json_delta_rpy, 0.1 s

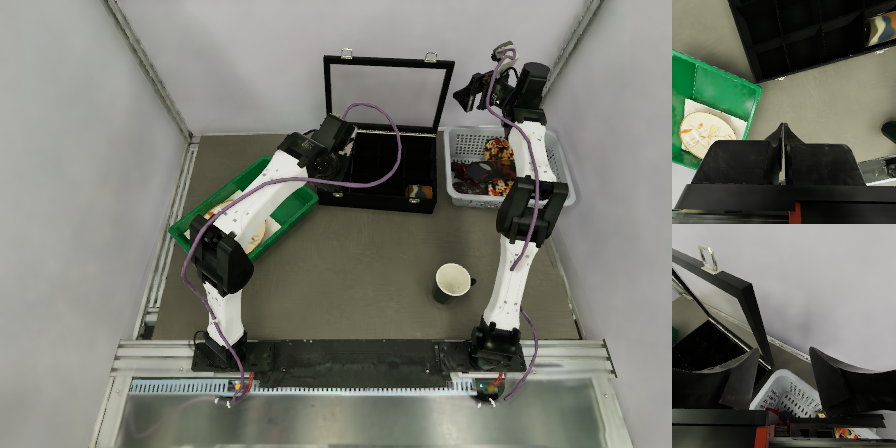R 669 -325 253, 85 51 -17, 50 -86 -6, 75. L 382 51 210, 50 -16 -85, -35 -94 -3, 0. Camera -147 12 958, 49 3 -87, 0 -100 -4

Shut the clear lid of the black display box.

{"right": {"position": {"x": 1.8, "y": 0.4, "z": 0.9}, "rotation": {"roll": 0.1, "pitch": -0.4, "yaw": 0.3}, "grip": 0.84}, "left": {"position": {"x": 2.7, "y": 26.5, "z": -3.2}, "rotation": {"roll": 0.3, "pitch": 0.7, "yaw": 4.1}}}
